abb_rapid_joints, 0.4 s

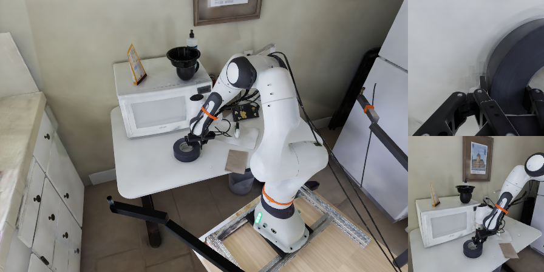R joints -21 43 16 -118 -29 158 42, 568 -19 26, 1 0 -100, 42 91 0, 42. Camera -293 542 1059, 60 -42 -68, -58 -82 0
MoveAbsJ [-20.9,42.6,16.0,-117.6,-29.1,157.6,42.4], vmax, fine, tool0;
g_MoveTo 41.6;

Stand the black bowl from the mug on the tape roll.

MoveAbsJ [-20.8,42.4,15.9,-117.7,-29.1,157.4,42.5], vmax, fine, tool0;
g_MoveTo 66.1;
